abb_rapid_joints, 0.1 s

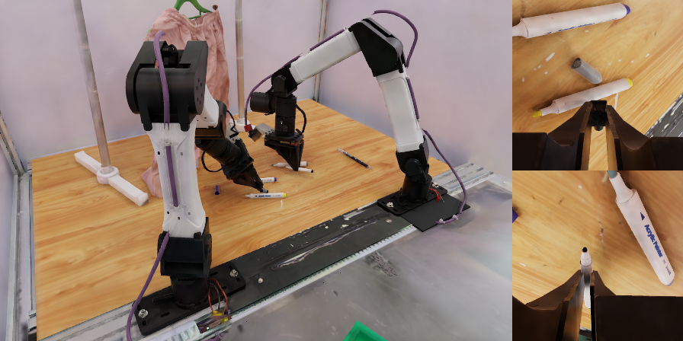R joints 32 115 81 -59 -9 -1, 258 -110 29, -13 11 -98, 54 -82 -17, 8. L joints -34 94 47 -12 31 -25, 221 38 45, 8 -68 -73, -33 -71 62, 12. Camera -422 409 532, 74 -43 -52, -50 -86 0
T_ROB_R: MoveAbsJ [32.3,114.9,81.4,-59.1,-8.8,-1.3], vmax, fine, tool0;
T_ROB_R: g_MoveTo 8.0;
T_ROB_L: MoveAbsJ [-33.7,93.8,47.1,-12.0,30.6,-25.0], vmax, fine, tool0;
T_ROB_L: g_MoveTo 12.5;

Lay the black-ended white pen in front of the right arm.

T_ROB_R: MoveAbsJ [30.2,113.4,85.1,-63.6,-19.9,-6.1], vmax, fine, tool0;
T_ROB_R: g_MoveTo 0.0;
T_ROB_L: MoveAbsJ [-31.9,91.3,42.4,2.9,31.4,-40.8], vmax, fine, tool0;
T_ROB_L: g_MoveTo 0.0;
